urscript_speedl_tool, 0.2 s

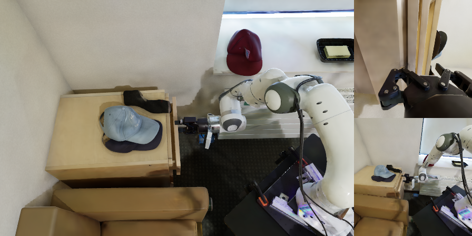R -11 1247 591, -100 5 -5, -5 -100 1, 89. Camera 1196, 0 89 46, 100 0 0

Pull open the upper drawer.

speedl(in_tool([0.001, -0.006, -0.138, 0.01, 0.00, 0.01]), a=5)
rq_move(3)
